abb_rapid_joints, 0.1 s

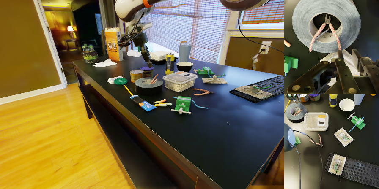R joints 7 76 -5 -25 -6 84 140, 727 24 131, -27 -20 -94, 71 -70 -5, 21. Camera 165 514 327, 71 -54 -45, -62 -78 -5
MoveAbsJ [6.9,75.5,-4.6,-25.2,-6.4,84.5,140.1], vmax, fine, tool0;
g_MoveTo 21.4;

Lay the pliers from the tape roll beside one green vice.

MoveAbsJ [7.0,73.4,-4.7,-30.7,-6.7,86.6,140.3], vmax, fine, tool0;
g_MoveTo 22.3;
